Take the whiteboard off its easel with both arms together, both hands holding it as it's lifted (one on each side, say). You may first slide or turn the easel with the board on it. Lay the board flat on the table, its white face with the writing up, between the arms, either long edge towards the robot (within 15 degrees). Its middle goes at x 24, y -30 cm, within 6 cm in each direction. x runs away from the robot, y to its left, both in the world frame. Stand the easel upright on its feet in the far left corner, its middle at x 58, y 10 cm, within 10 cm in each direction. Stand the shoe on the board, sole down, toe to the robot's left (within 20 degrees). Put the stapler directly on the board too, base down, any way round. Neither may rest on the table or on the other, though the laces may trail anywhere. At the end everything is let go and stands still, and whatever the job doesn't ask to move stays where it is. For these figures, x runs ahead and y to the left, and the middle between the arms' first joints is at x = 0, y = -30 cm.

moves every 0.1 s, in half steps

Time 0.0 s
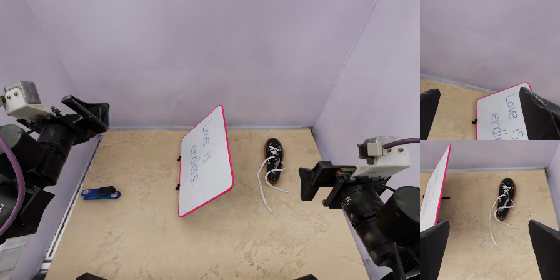C550 R561606318497517598600506502089 L426592353499492600592462498090

R482520501502500506500
R463540502501500510500
R447558502502502516500
R459552503508516523500
R477542508514530527500
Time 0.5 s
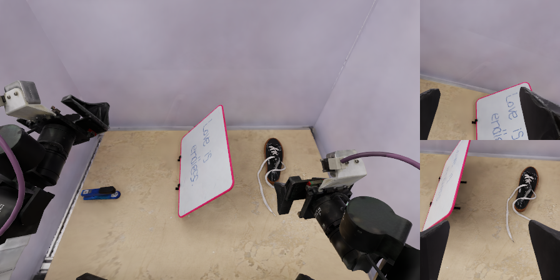C550 R548619318484522596599508515089 L426592353499492600592462498090

R482538511515534533500
R479536514516532535500
R473536514514530538500
R482520511511524532500
R475522509511520532500
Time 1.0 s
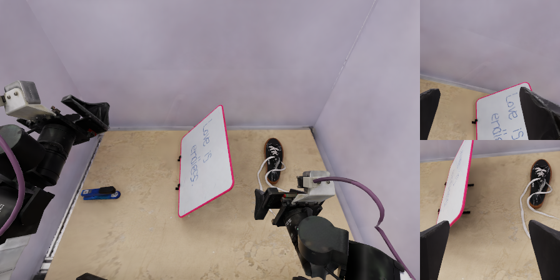C550 R540630319490517598598519507089 L426592353499492600592462498090

R469528508511518532500
R454548506509514533500
R462536504507510527500
R462530506508512529500
R458532505508512531500
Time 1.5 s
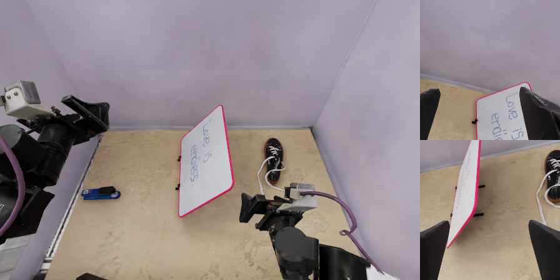C550 R532640319491513599595530504089 L426592353499492600592462498090

R445550504508512529500
R454542504504510524500
R454538506505510526500
R454536506506510529500
R447550504506508531500
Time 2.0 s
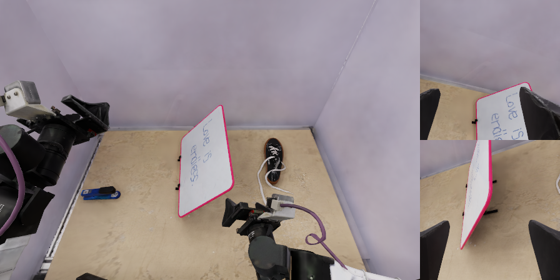C550 R521651320492511599592540503089 L426592353499492600592462498090

R457542501507508525500
R455538502507508527500
R453534502506508531500
R445546504506508531500
R459534503506508529500
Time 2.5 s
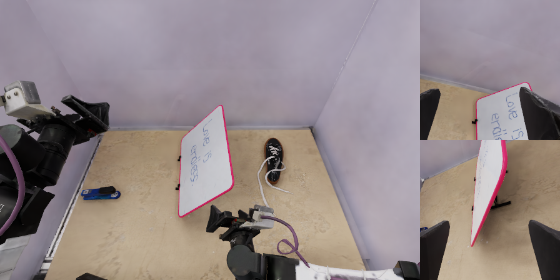C550 R511664320492509599588547503089 L426592353499492600592462498090

R457536501506508529500
R452536500506508531500
R449538501507508535500
R459534501506506529500
R467526501506506529500
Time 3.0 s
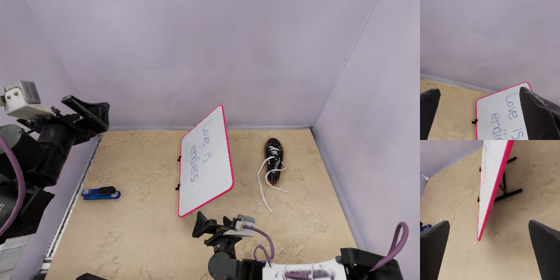C550 R501676321492507599584553503089 L426592353499492600592462498090

R471510500506506529500
R473512499505506528500
R477516498503506520500
R483512498503506518500
R489506499502506516500
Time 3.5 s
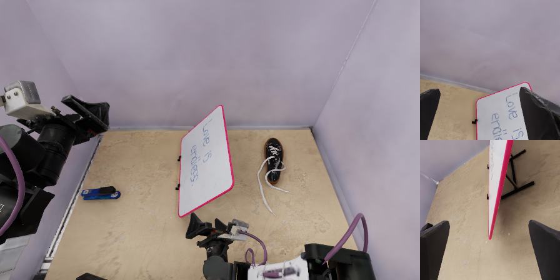C550 R495680321493505600579561503089 L426592353499492600592462498090

R489504499502504514500
R489504499501504512500
R489506497501504512500
R487508497501504510500
R489502497503504510500
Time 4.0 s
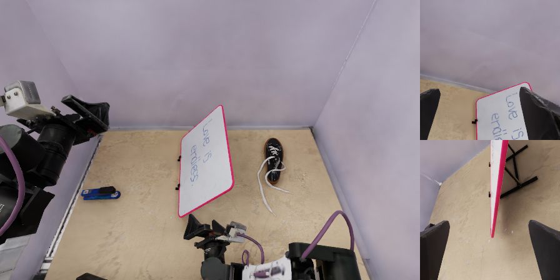C550 R493683321493504600576564503089 L426592353499492600592462498090

R493496498502504508500
R495490497502504508500
R498488499
R499490498
R499492498
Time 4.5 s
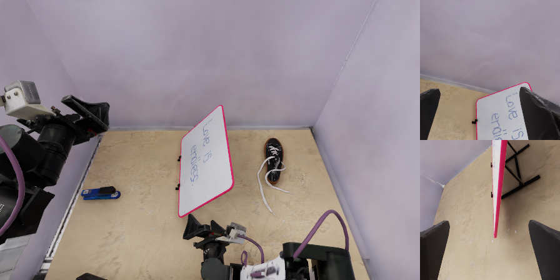C550 R493683321494503600574567502089 L426592353499492600592462498090

R498492499
R498494499
R498494501
hold
hold
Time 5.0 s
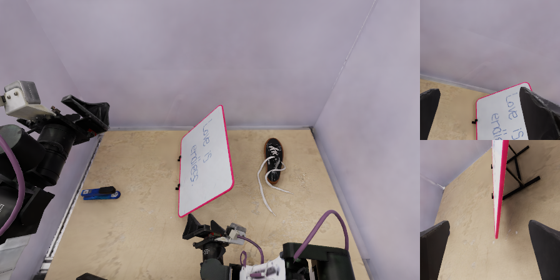C550 R493683321495503600574567502089 L426592353499492600592462498090

hold
R502506514500498500460
R503514528500498500460
R505520548500498500467
R505526559499496498494
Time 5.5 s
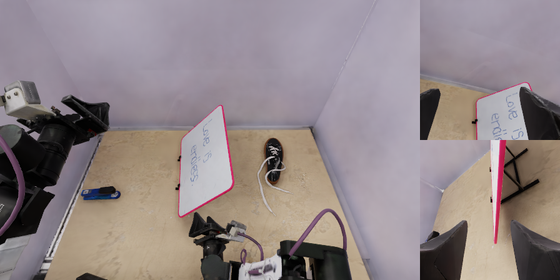C550 R494684325497503600574567500048 L426592353499492600592462498090

R502524553499494498500
R495516545500490500500
R490512534501490502500
R489510530501490502500
R491508527501492502500
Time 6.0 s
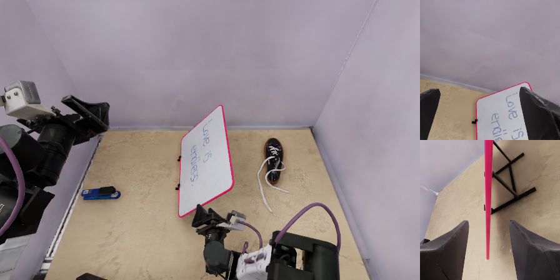C550 R495687332497503600575567500046 L426592353499492600592462498090

R490504525501492502500
R492502525501492502500
R492502523501492502500
R492504523501494502500
R492504517501494502500
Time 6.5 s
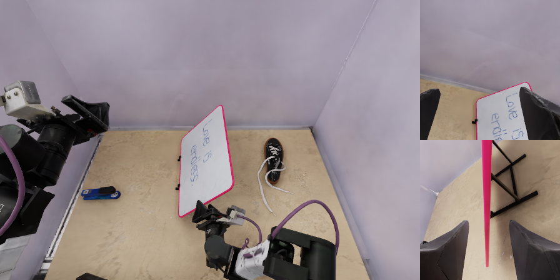C550 R494687336496503600575567501046 L426592353499492600592462498090

R493502512501494502500
R494500508501494502500
R495500505
R495500505
R497500505
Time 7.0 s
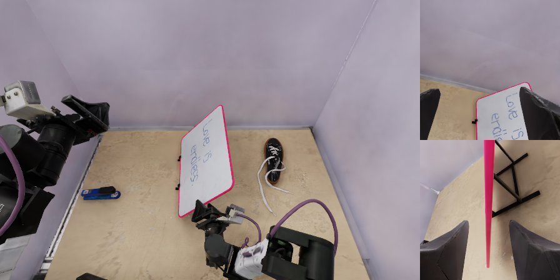C550 R494687336494503600574567502046 L426592353499492600592462498090

R497500505
R499502504
hold
hold
hold
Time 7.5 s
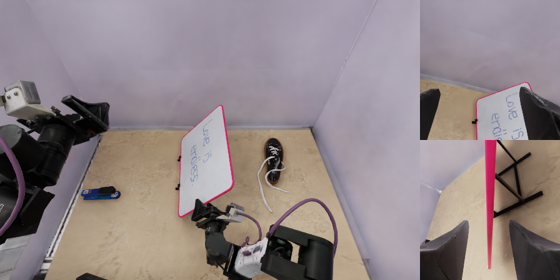C550 R493687337493503600574567504046 L426592353499492600592462498090

hold
hold
R502502499498502501460
R504502499498502501460
R504502499498500501467
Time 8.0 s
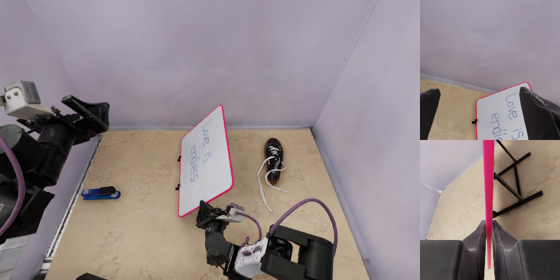C550 R493687337493503600574567503006 L426592353499492600592462498090

R502502499499500498495
R507502502499496498495 L495512505498504501500
R512502505499492498495 L492524510496508501500
R522502513499480498495 L487550520494516500500
R532502518499472498495 L488566526491526498500
R526500514499472498495 L501548518497528497500
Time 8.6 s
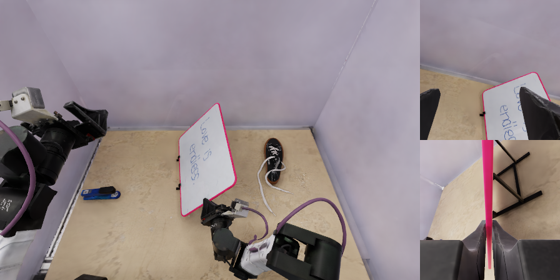C550 R497687340486504599573568508006 L420603357499500600593463501090

R522500513499470498495 L507542519499534496500
R520500513499466498495 L515538519503538495500
R522502513501464498495 L512540520503538495500
R522502513501462498495 L504550524501538496500
R518502512501460498495 L509550527501542498500
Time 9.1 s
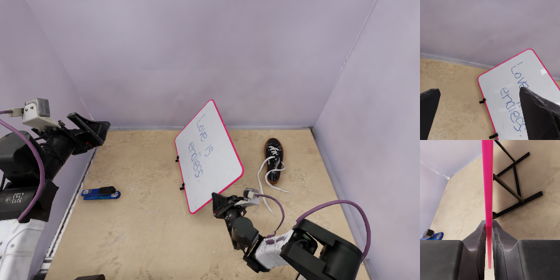C550 R504687346472504596571568518006 L417616361513506599591461490090

R515502508501460498495 L510546528501540498500
R513502509501460498495 L508554529499540498500
R510502508501458498496 L508556529499540498500
R508502506501460498495 L507550525500538500500
R508502508501458498495 L503556528501538502500
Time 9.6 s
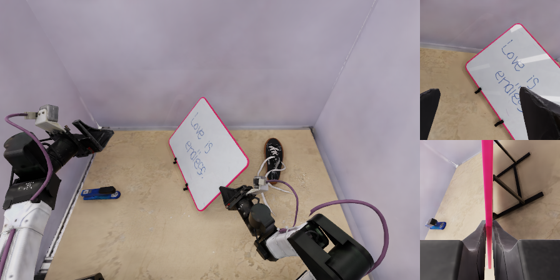C550 R511687352457504590567569529006 L414631367530512595587456478090

R506502513501456498495 L503558528501540504500
R502502514501456498495 L502556524501538504500
R502502522501456498495 L501560527501538504500
R501502527501454498495 L503562526501538504500
R503502526499456498495 L502558524501536504500
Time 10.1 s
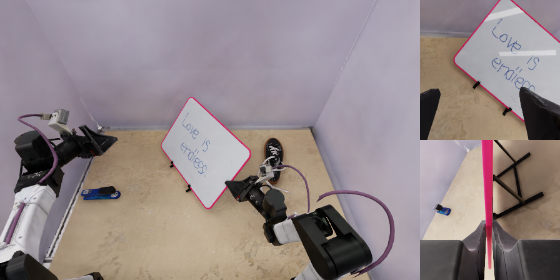C550 R516687358440504580559569541006 L412645374546517587581453466090

R504502530499454498495 L500566525499536504500
R502502531499452498495 L500566525499536504500
R504502530499454498495 L500554525503534503500
R503502532500452500495 L500548529503536505500
R501502533500452500495 L500544531505536505500
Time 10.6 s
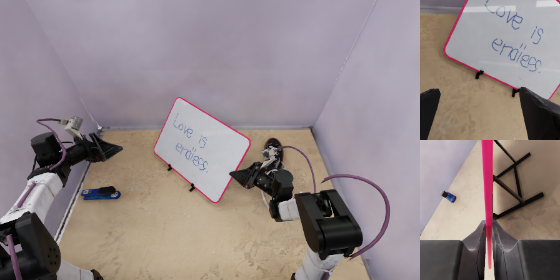C550 R520687368425504566549569553006 L411662380560524577575449458090

R500502531500454500495 L500536531507536504500
R499502533500454500495 L503550528502536501500
R499502535499454498495 L505560526498536501500
R499502535500456500495 L507554525498534501500
R500502539500456500495 L511558524496536499500
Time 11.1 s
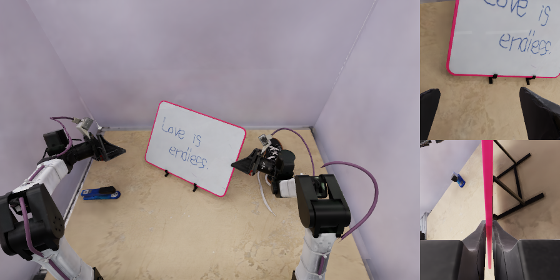C550 R521688378411503545535569563006 L409676388571527565568448448090

R500502537500460500495 L518558522495536497500
R500502537499462498495 L522552521495536497500
R500502523498472499495 L524536506497528495500
R500502516498476499495 L531526500496526493500
R500504515498480501495 L532514497498524492500
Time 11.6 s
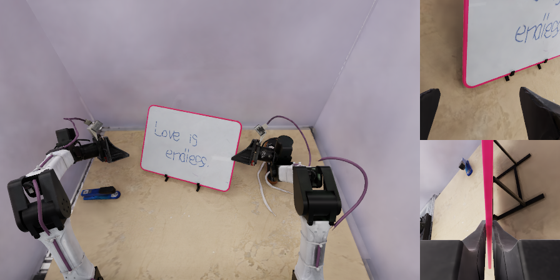C550 R522687386404503529523569569006 L409688392577532555562446443090

R500504516498480501495 L529506507502524493500
R498504515498482501496 L529510507500522492500
R499504511498484501496 L527510501497520490500
R499504511498486501496 L526504497497518490500
R498504509498488501495 L524500498499516490500
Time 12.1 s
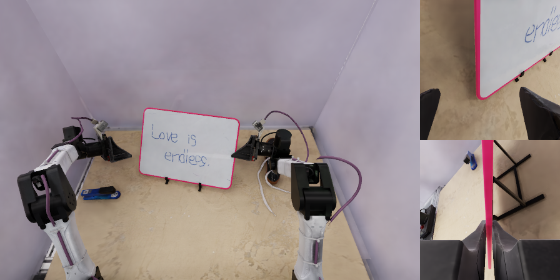C550 R522688389402503520517569570006 L410693395581534549559446440090

R498504509498490501495 L526496497499516490500
R498504509498490501495 L527496499501516489500
R500504506500490500496 L525494500501514489500
R499504504500492500496 L524490496501512489500
R501504502 L521484494501512489500
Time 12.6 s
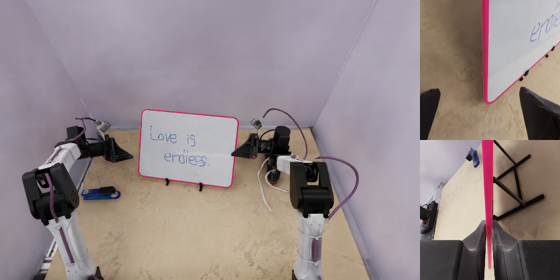C550 R521688391401503517514569571006 L411695396582535546557445439090

R500504500 L521480494503510489500
R498504501 L520478497503510489500
R498504501 L521482494503510487500
R500504500 L519484495501508489500
R499504498 L514488496502506491500
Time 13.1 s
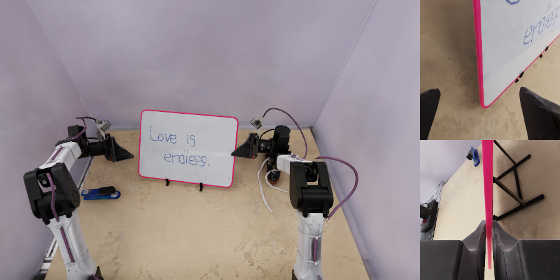C550 R522688391401503515513569571006 L413694396585531543553444436090

R499504498 L507492496
R499504498 L502496499
R499504498
R499504498
L496502501
L496502501
L496502501
L496502501
L496502501
L496502501
hold
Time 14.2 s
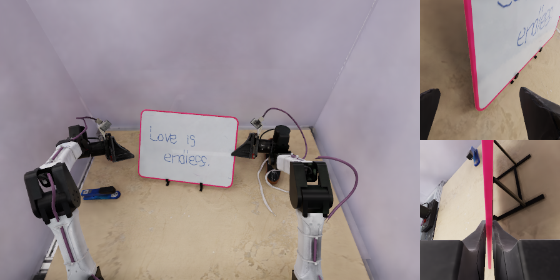C550 R522688391401503515513569571006 L414693395586529542551443435090

L513506509500498500461
L525508516501498498461
L525510516501498498470
L534512511
L532508512501498496500
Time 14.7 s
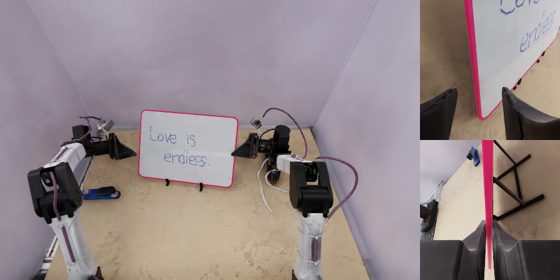C550 R522688391401503515513569571006 L417694398586527542550444434051

L528506511
L525504510
L522496511501498498500
L522496511
L522502506501498496500
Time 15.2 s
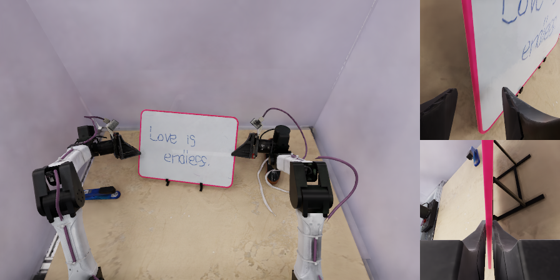C550 R522688391401503515513569571006 L420695400587525543549444434051

L522504504
L517504502
L511498501
L508496500
L505498497
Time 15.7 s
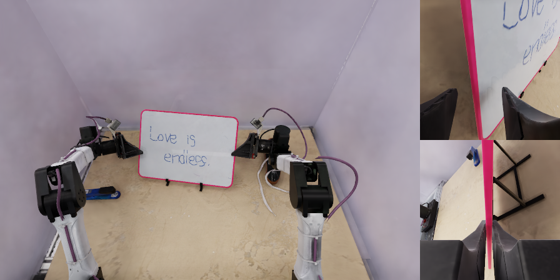C550 R522688391401503515513569571006 L422696401587524544549444434051

L507500496
L507500494
L507500494
L505496497
L502492499
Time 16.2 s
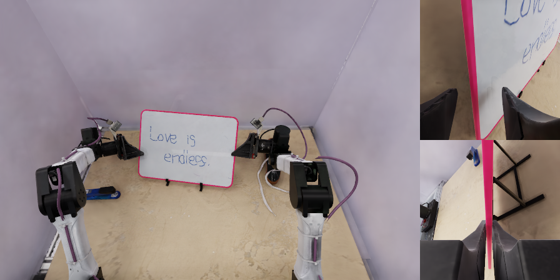C550 R522688391401503515513569571006 L423697400587524543548442435051

L499488502
L499490502
L499490502
L499490502
L501492502502498501460
L503494503502498501460
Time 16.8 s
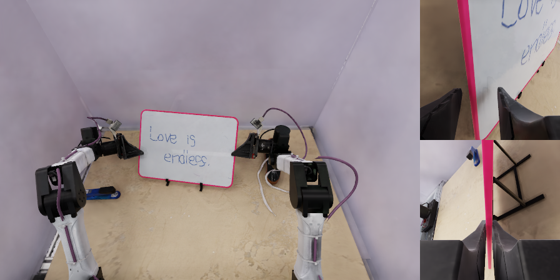C550 R522688391401503515513569571006 L423696400587524544549442434029

R500500500 L504498507501498502460
R499498502 L506498509500500500484
R501490510 L508492514498500501485
R503480518 L508484523498500501485
R506464529 L511468534
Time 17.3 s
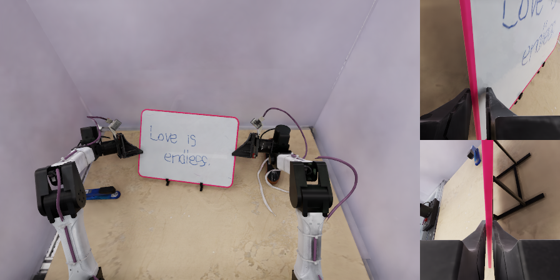C550 R522688391401503514512570571006 L423694401587524544549443434016

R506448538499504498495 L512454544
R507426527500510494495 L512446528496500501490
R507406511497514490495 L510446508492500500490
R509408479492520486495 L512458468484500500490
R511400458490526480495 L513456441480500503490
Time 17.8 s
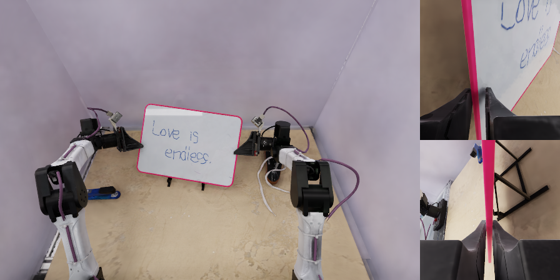C550 R524686391401506513513577563007 L425688402586527543549439438016

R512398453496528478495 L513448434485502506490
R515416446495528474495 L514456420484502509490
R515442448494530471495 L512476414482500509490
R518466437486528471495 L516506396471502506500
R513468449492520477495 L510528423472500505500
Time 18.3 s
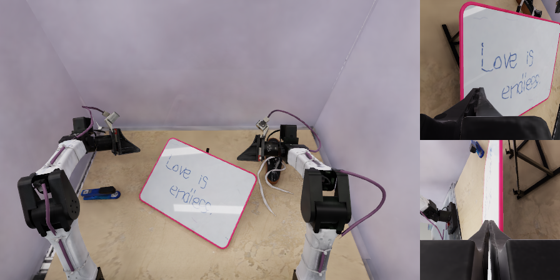C550 R526680378404519522527583548000 L428678387586533540551435444000

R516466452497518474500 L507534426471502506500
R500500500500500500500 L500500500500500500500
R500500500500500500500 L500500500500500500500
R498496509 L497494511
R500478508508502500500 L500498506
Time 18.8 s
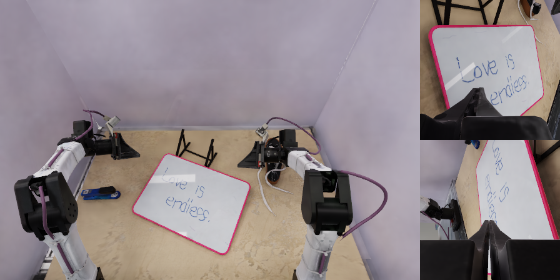C550 R526685375405524520530586540000 L428679384585535539552434446000

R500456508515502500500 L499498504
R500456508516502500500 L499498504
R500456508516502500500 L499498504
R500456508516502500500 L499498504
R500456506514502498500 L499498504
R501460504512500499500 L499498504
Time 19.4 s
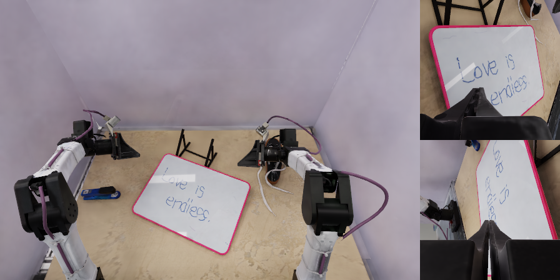C550 R526683375405523522530585543000 L428679384585535539552434446000

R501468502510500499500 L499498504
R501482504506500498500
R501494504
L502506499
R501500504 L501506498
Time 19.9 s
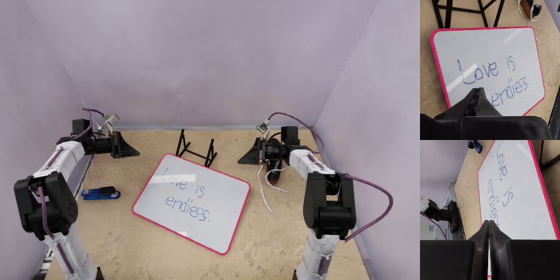C550 R526680376405522522530584546000 L428678384585535539552435445000

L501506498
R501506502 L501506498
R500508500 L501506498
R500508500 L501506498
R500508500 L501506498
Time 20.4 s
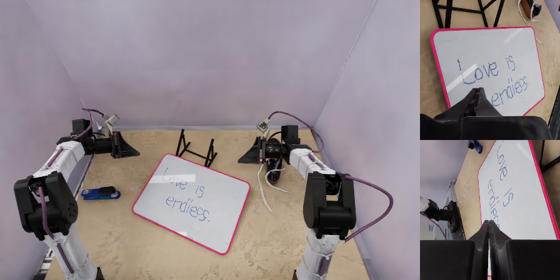C550 R526679376405522522530583546000 L428678384585535539552435445000

R507516481495508497540 L497522497492502500540
R513526463490516494540 L493536496485504500540
R520538437483524492536 L491552496480508501535
R526536427482530488500 L486564495478510504505
R529522445489530489500 L487556491482510503500
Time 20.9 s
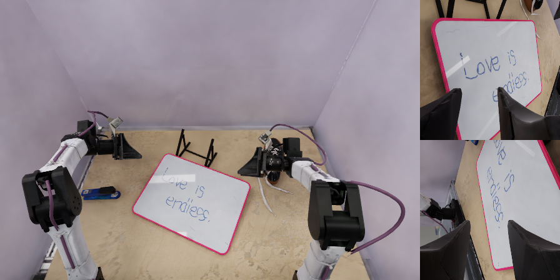C550 R528685364407527526535586536042 L427685385586538533550429450041

R530526450488534487500 L490558484481510505500
R530538449486536487500 L491558482479510506500
R529548445482536486500 L490556486481510507500
R528554443482536486500 L490564484477510508500
R530554449482538486500 L493570481475510509500
